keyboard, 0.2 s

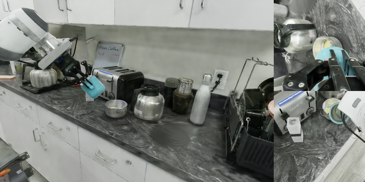R -198 207 598, 69 72 8, -66 68 -31, 15. Camera 394, 3 35 94, 100 -8 0

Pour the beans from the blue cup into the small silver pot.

> a22 f2 w10 i3 e3 j7 x15
